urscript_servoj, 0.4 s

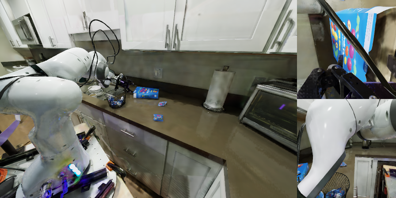R joints 44 71 12 -50 -75 85 34, 642 384 71, 53 -77 -37, -24 28 -93, 73. Camera 49 -421 448, 63 63 -45, 71 -70 1
servoj([0.7705, 1.2456, 0.2159, -0.8646, -1.3122, 1.4833, 0.6011])
rq_move(45)

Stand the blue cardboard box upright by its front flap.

servoj([0.7266, 1.1800, 0.2153, -0.9759, -1.3275, 1.5505, 0.6470])
rq_move(44)
